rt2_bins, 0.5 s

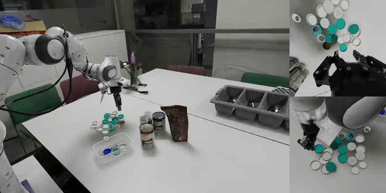R 681 223 79, 0 1 -100, 45 89 1, 58. Camera 47 -666 633, 64 64 -42, 68 -73 -8

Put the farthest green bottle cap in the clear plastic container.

0 128 128 128 128 128 128 86
